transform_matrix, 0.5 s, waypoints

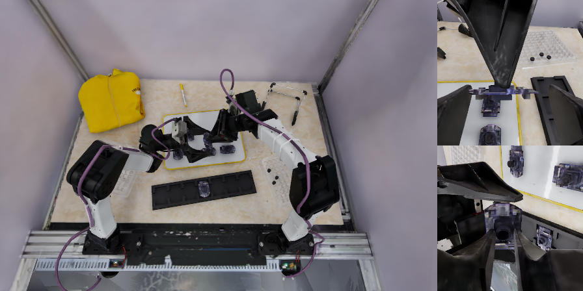R 343 -37 177, 23 72 -65, 6 -68 -73, 22. L 331 -23 163, 9 -99 9, -100 -9 3, 87. Camera -82 -48 931, 46 -2 -89, 0 -100 2
right matrix: 0.973 0.057 0.226 0.343 -0.129 -0.677 0.724 -0.037 0.194 -0.734 -0.651 0.177; gripper: 0.022
left matrix: 0.017 -0.996 0.088 0.331 0.095 -0.086 -0.992 -0.023 0.995 0.026 0.093 0.163; gripper: 0.087

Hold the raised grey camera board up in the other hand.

right matrix: 0.973 0.056 0.226 0.344 -0.130 -0.677 0.725 -0.037 0.193 -0.734 -0.651 0.178; gripper: 0.000
left matrix: 0.017 -0.996 0.093 0.338 0.105 -0.091 -0.990 -0.026 0.994 0.027 0.103 0.166
